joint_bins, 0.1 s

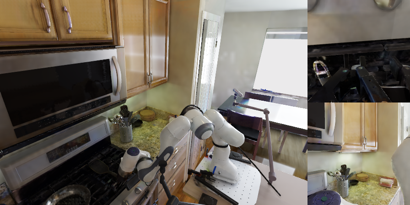R joints 72 46 -20 -95 6 158 53, 460 607 61, 33 16 -93, -5 99 15, 43. Camera -195 1074 985, 56 -73 -38, -79 -61 0

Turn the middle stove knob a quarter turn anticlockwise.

134 128 125 125 128 131 134 126
